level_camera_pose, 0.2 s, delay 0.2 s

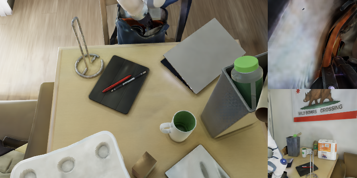R 106 1019 898, 47 87 17, 1 19 -98, 6. Camera 974, 0 89 46, 100 0 0
R527755474547587517501519402006

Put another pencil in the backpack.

R526759473548587515501516401000
